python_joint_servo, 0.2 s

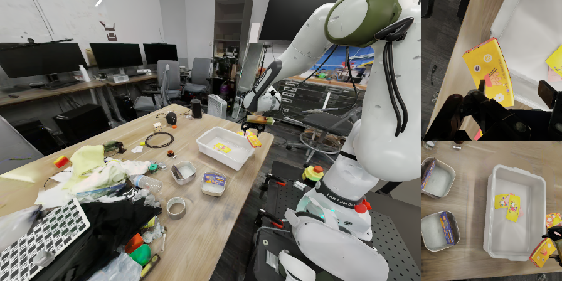R joints -6 17 -29 -137 17 152 21, 399 -300 149, 1 1 -100, 94 33 2, 74. Camera 276 507 657, 37 -72 -59, -87 -48 3
arm.servo_j([-0.106, 0.301, -0.512, -2.393, 0.289, 2.646, 0.373])
arm.gripper.move(0.074)

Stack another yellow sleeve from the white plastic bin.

arm.servo_j([0.029, 0.401, -0.575, -2.253, 0.365, 2.552, 1.006])
